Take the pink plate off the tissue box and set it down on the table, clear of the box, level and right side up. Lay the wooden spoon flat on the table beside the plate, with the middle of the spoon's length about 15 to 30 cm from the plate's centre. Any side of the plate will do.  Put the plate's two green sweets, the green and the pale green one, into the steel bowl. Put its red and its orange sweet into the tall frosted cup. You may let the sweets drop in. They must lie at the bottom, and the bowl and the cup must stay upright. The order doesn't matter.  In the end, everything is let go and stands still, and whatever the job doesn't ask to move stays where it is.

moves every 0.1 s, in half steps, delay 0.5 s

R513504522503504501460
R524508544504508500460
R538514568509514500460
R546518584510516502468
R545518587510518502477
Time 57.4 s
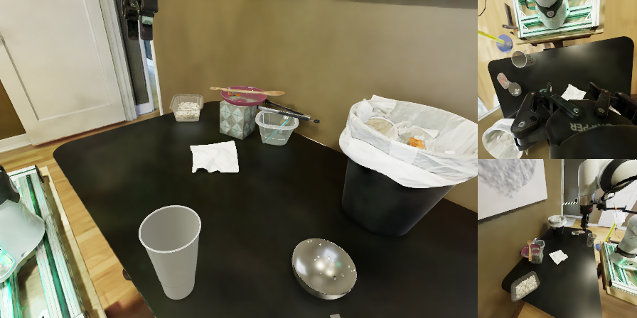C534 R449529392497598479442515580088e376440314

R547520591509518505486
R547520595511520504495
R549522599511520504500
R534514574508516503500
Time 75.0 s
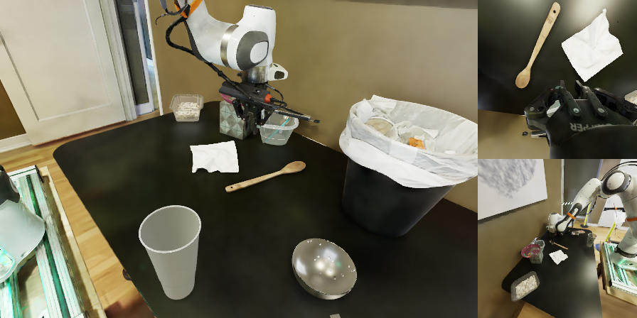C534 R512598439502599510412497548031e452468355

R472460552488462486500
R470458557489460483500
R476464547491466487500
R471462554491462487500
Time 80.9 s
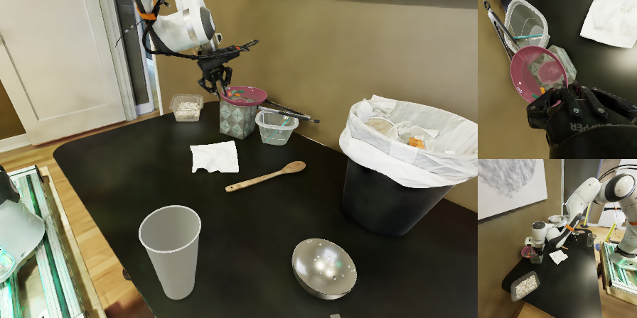C534 R486589488531594516416534459023e438473377

R508502507
R506502504
R504502503
hold
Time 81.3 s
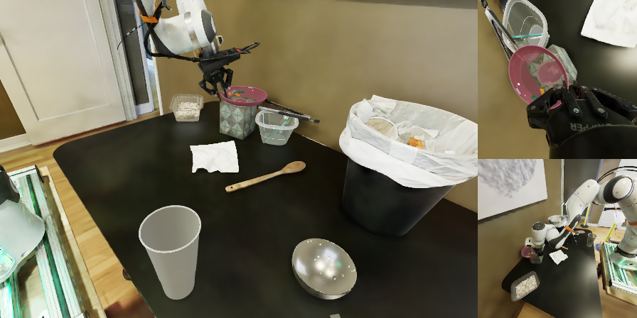C534 R487591488530594516416534459023e438475378

hold
hold
hold
hold
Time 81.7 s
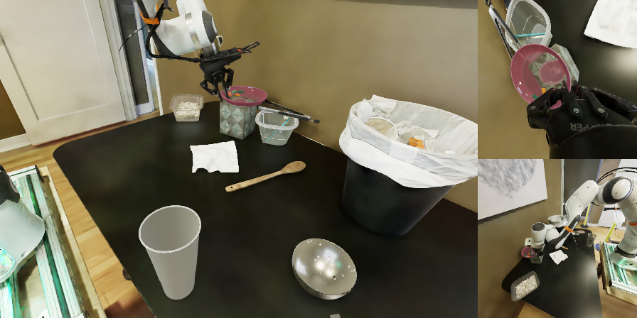C534 R488591489532593516417536458023e439475379

R497498499500502500478
R497498499500502500478
R497498499500502500480
R499498498500502500490
hold
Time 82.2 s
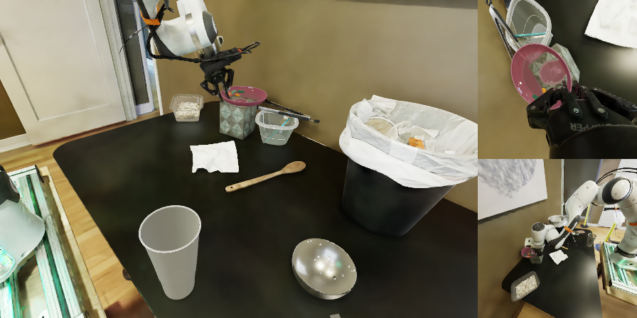C534 R488591489532593517417536458023e439476379

hold
R498484496
R498472496
R500450482500510500497
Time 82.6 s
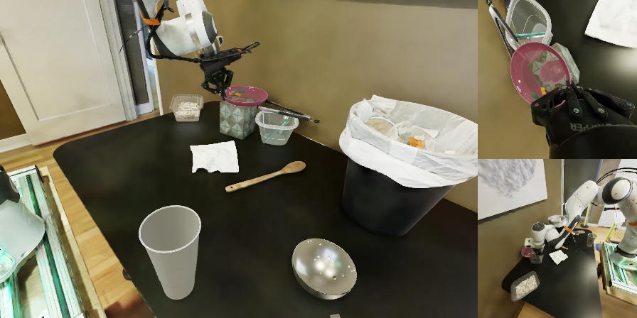C534 R488591489532593517417536457005e439476379

R501432466498518501497
R501434435498528501497
R499446407496534502497
R494462394497534504497
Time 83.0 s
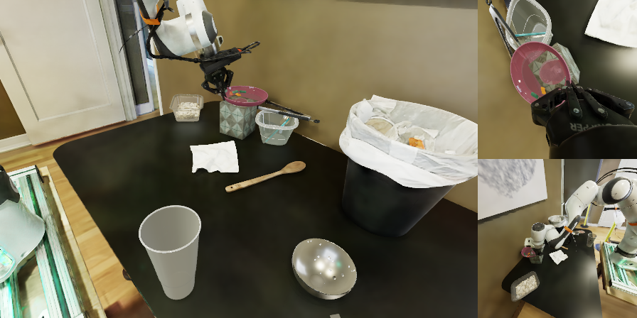C534 R488591489532593517417536458004e439475379

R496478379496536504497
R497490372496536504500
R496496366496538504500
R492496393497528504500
